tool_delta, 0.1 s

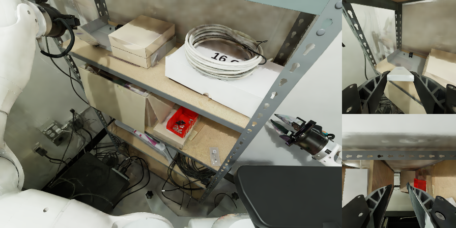R 406 529 377, -66 0 75, 0 100 0, 34. L -343 261 577, -3 46 89, 100 0 3, 46. Camera 800, 0 79 61, 100 0 0

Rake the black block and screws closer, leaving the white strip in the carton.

R500500500500500500501 L497499488500499500456
